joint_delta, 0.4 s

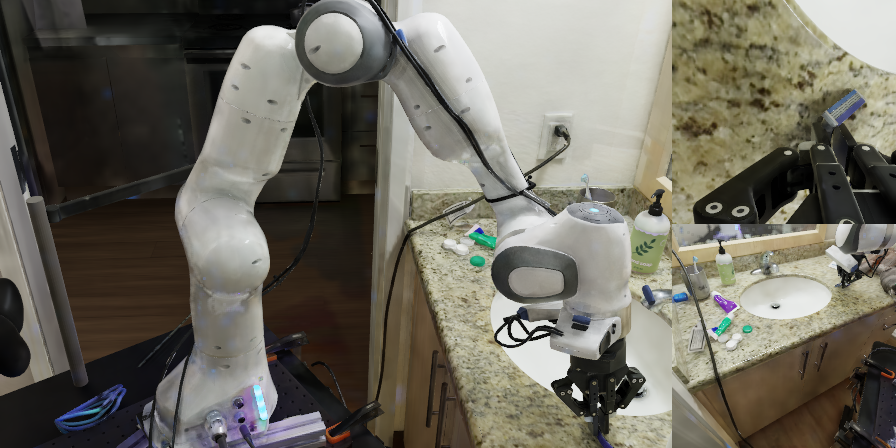R joints -14 21 -30 -132 11 160 68, 389 -424 19, 6 -19 -98, 85 -51 15, 12. Camera -323 -759 733, 50 72 -48, 82 -57 0

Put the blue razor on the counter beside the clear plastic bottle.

R500503500505500498501488
